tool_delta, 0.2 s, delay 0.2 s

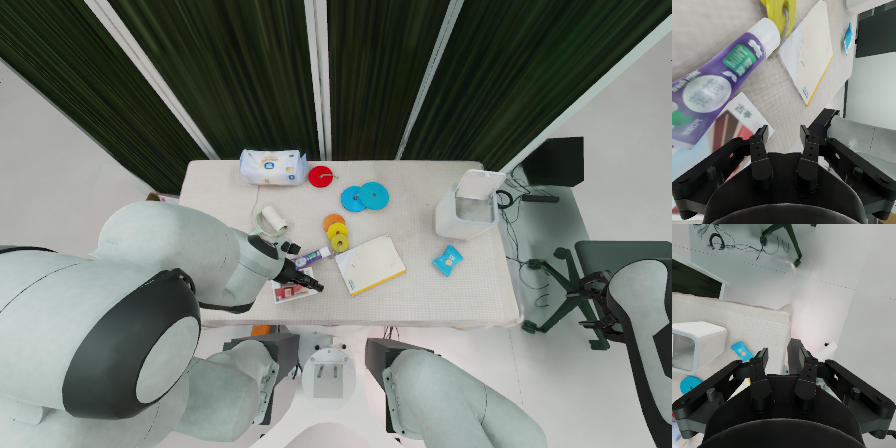R 538 588 32, 0 100 0, 17 0 -99, 50. L -71 847 115, 67 69 -27, 64 -72 -26, 50. Camera 889, 0 93 36, 100 0 0

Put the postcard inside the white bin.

R500500500500500500501 L491482494500502498501
